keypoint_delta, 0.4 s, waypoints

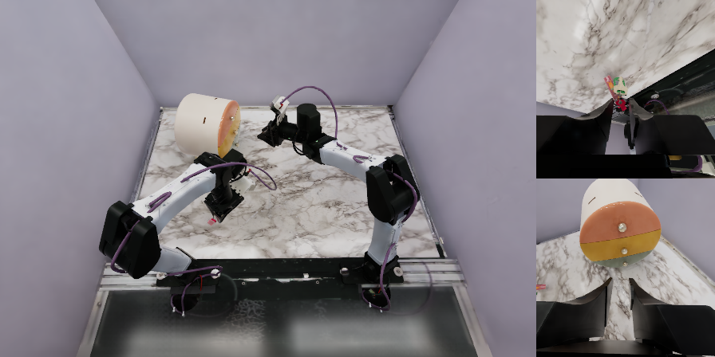R -19 650 558, -87 19 45, 46 3 89, 30. L -161 745 284, 0 100 -4, 70 -3 -71, 30. Camera 852, 0 87 49, 100 0 0

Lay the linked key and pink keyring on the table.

R443502534509471538529469536 L539517540482502516502499493
